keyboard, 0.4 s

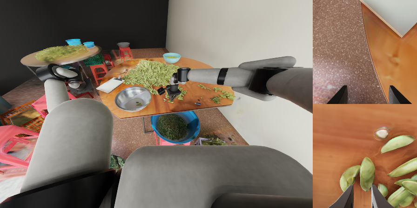R 115 439 481, 0 100 1, -30 -1 95, 16. L -429 340 457, -21 77 60, 94 -1 34, 37. Base. Camera 468, 0 72 70, 100 0 0

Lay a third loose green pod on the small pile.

R> f5 s1
